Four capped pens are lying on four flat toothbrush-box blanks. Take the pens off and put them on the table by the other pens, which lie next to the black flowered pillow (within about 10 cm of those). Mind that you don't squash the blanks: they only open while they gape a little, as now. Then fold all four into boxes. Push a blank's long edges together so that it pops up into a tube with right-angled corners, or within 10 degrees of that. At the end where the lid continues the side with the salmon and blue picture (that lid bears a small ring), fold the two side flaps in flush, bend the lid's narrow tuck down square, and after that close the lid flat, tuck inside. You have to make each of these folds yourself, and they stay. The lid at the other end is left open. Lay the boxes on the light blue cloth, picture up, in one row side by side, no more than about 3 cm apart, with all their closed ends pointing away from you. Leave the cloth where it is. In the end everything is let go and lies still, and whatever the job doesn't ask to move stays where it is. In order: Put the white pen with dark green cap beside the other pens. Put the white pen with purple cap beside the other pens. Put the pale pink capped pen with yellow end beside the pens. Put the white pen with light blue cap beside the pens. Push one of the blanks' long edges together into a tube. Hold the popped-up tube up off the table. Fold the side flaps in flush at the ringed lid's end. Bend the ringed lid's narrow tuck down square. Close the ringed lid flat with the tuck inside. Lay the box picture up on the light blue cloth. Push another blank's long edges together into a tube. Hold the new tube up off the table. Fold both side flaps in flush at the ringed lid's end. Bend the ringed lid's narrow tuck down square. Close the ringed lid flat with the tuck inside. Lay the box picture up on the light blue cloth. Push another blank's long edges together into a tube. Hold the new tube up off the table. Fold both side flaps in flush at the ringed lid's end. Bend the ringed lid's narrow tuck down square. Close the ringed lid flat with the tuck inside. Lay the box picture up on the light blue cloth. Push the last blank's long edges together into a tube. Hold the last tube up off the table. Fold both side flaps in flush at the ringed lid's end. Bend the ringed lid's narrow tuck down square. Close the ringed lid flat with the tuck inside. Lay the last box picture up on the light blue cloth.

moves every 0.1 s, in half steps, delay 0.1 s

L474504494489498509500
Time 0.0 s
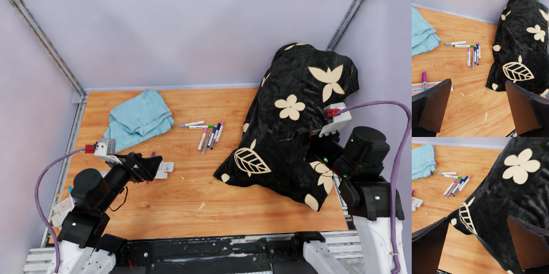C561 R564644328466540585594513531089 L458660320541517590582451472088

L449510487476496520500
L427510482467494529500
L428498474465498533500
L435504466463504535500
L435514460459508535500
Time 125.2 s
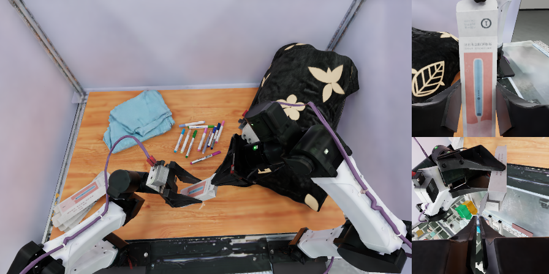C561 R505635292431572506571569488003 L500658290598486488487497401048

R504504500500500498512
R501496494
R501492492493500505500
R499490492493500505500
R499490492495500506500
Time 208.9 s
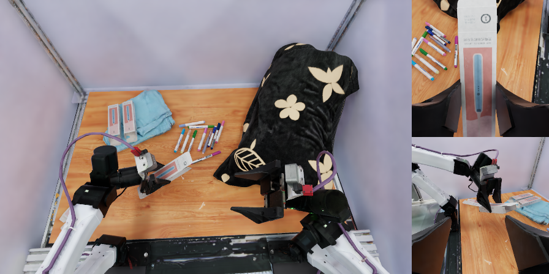C561 R518641287404476513513502599081 L471679311588533534536499407048

R484494503501502510500 L611402407505560444490
R477492506501502514500 L600420414501554448490
R469490511500504518500 L580434435498542456490
R468484519502506522500 L567440450497532462490
R470476519502508524500 L549446464499522470490
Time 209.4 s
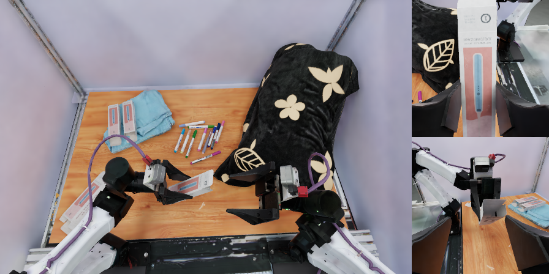C561 R514642287404473510510502600081 L494665294600499496496497400048

R474472518504510526500 L537452471500514474490
R483468513504510524500 L519464486500506482490
R489468511506508523500 L511476493497500490490
R495472512504508518487 L506486501497496494490
R497478510503508516487 L504492502494496497490
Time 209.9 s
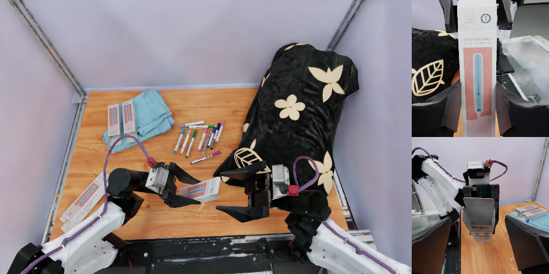C561 R509641288407464511511502599079 L499659290598488485485501401048

R499484506501506512490 L504496502492496497490
R500486504499504510500 L504498502490496499490
R501490506499504506500 L506498503492496499490
R501494506497504506500 L503500506492496499490
R499496506498504504500 L503500506494494499490
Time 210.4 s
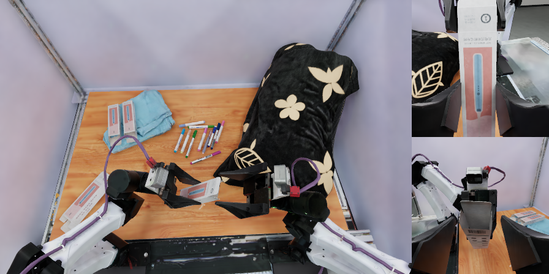C561 R509639288409460511512500599068 L499658289598487485484500401048

R499494506498504504500 L501502506
R499496506 L502502504
R500498504
hold
hold
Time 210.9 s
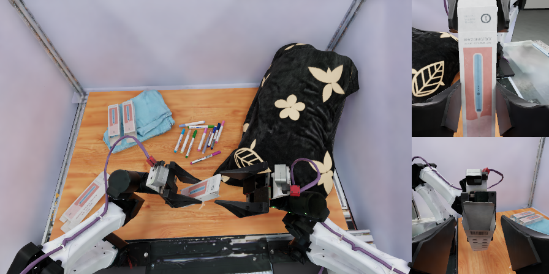C561 R509638289410459513513501599068 L500658290598486488487498401048

hold
hold
hold
hold
hold
